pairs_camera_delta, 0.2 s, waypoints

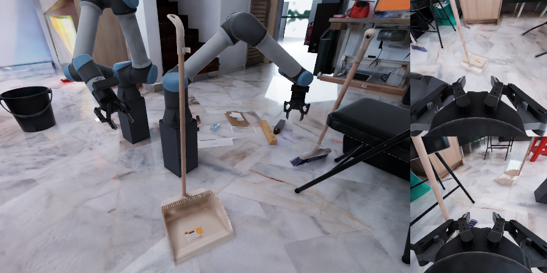R 491 -106 1161, -28 91 -30, -92 -17 35, 58. L -327 -55 839, 55 84 1, -64 42 -65, 65. Camera 770, 0 -87 -49

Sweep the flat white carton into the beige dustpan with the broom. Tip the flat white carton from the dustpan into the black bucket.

R: position x=+98 y=+32 z=+1 rotation rx=-0.1 ry=-2.4 rz=-1.7 grip=+1 | L: position x=+110 y=+32 z=-36 rotation rx=-6.1 ry=-7.0 rz=-14.9 grip=-5
